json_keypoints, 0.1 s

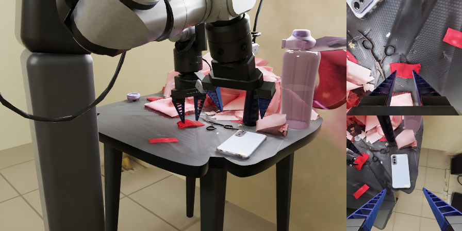R 311 -254 120, 44 21 -87, 42 -91 0, 102. L 338 5 23, 3 -11 -99, -100 5 -3, 47. Camera -194 -793 330, 48 82 -29, 86 -51 0
{"right": {"points": [257.9, -278.9, 225.0, 285.3, -198.4, 120.5, 337.2, -309.2, 120.4]}, "left": {"points": [334.8, 18.1, 141.8, 304.3, 7.3, 21.5, 371.5, 3.6, 23.6]}}

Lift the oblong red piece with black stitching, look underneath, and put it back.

{"right": {"points": [258.1, -278.8, 224.9, 285.2, -197.9, 120.4, 337.5, -309.5, 120.3]}, "left": {"points": [336.5, 31.4, 163.4, 318.4, 15.2, 43.1, 369.3, 19.8, 45.7]}}
